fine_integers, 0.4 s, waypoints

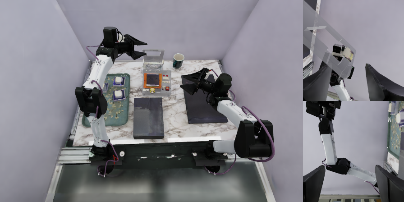R 333 -139 280, 54 84 -1, -2 0 -100, 77. L 507 81 352, 48 -84 -26, 28 -13 95, 52. Camera -111 45 851, 49 -1 -87, -1 -100 0
33316,-13918,27970,-15305,4661,-4343,7656,50703,8097,35242,17253,6345,2366,5153

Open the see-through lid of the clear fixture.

33235,-13915,28113,-15292,4622,-4372,7562,51149,12970,35792,17220,7063,1815,5026
